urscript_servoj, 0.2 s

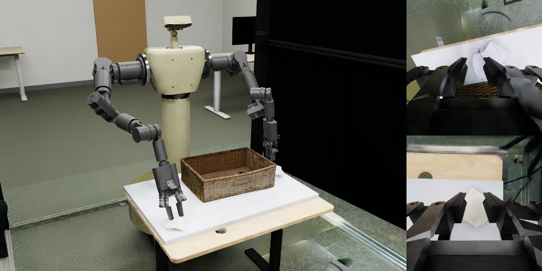R joints -27 75 40 -38 45 62 14, 698 -317 61, 43 4 -90, 5 -100 -3, 31. L joints -121 -83 131 -100 -24 120 -125, 440 344 82, 2 9 -100, 98 -20 0, 31. Camera 1909 -836 874, -83 44 -34, 47 88 0
servoj([-0.4653, 1.3150, 0.7022, -0.6679, 0.7770, 1.0892, 0.2394]) # right
rq_move(154) # right
servoj([-2.1195, -1.4402, 2.2933, -1.7386, -0.4143, 2.0953, -2.1795]) # left
rq_move(155) # left

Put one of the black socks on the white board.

rq_move(147) # right
servoj([-2.1437, -1.4450, 2.2817, -1.7550, -0.4347, 2.1331, -2.1829]) # left
rq_move(147) # left
